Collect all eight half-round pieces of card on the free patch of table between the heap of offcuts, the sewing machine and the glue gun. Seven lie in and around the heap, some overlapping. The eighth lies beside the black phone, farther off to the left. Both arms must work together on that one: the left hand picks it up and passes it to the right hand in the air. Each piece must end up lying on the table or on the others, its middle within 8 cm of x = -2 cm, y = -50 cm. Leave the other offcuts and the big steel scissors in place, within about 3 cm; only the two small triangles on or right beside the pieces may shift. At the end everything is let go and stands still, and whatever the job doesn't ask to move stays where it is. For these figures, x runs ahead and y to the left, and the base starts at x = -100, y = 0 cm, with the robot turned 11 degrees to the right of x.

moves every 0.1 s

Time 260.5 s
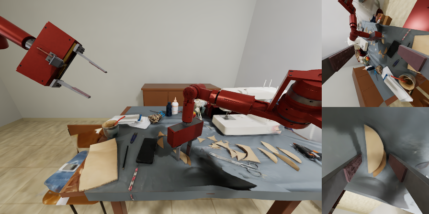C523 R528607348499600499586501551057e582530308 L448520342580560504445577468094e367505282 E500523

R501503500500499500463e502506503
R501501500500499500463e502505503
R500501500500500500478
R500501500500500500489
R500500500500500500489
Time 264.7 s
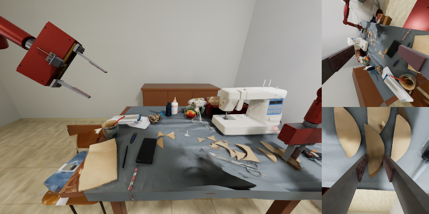C523 R648605342500600500600500507032e658528276 L448520342580560504445577468094e367505282 E500523

R500506500
R500504500
R500502500500500500514
R500500500500500500510
R500500500
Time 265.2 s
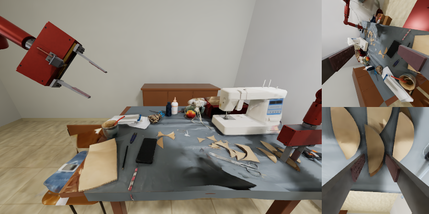C523 R647606342500600500600500508042e658529276 L448520342580560504445577468094e367505282 E500523

hold
hold
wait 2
R500495500
R500490499
R500487500500500500510
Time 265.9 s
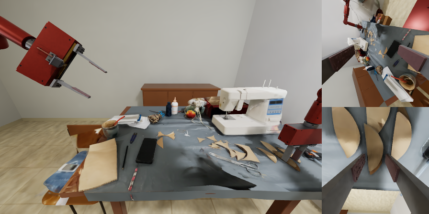C523 R648604341500600500600500507045e658528275 L448520342580560504445577468094e367505282 E500523

R500486500500500500510
R500490500
R500496501
hold
hold
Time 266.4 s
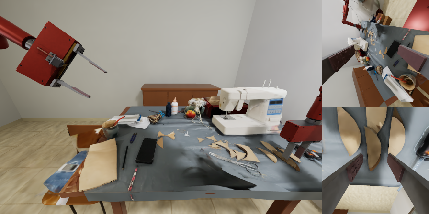C523 R648601341501600500600499507051e657527276 L448520342580560504445577468094e367505282 E500523

hold
R491499505502498502500e500501501
R466496519507491507500e498501504
R433489535514483512500e495502508
R401477543519476518500e493503512
R375461541523472523500e491504515
